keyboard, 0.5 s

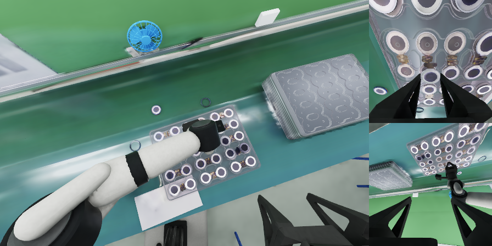R 184 268 -72, -3 83 56, -100 -2 -3, 90. L 37 562 86, 0 100 0, 32 0 -95, 41. Camera 589, 0 97 26, 100 0 0

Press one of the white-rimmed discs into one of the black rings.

L> a60 r25 s5 x7
